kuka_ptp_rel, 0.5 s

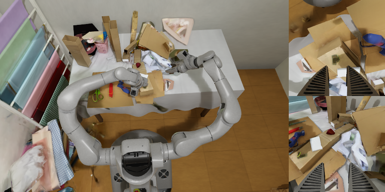R joints 82 -74 -108 -95 62 -57 58, 586 -266 178, 43 53 -73, 77 -63 -1, 64. L joints -87 25 110 -103 -1 -36 -59, 492 -65 138, 42 -19 -88, 40 92 -1, 47. Camera -147 -30 1165, 47 -3 -88, -8 -100 -1

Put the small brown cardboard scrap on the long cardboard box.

R: GRIP(64.8)
L: PTP_REL {A1 -9.09, A2 9.92, A3 -0.33, A4 -6.12, A5 -8.64, A6 -5.39, A7 -5.50}
L: GRIP(48.2)
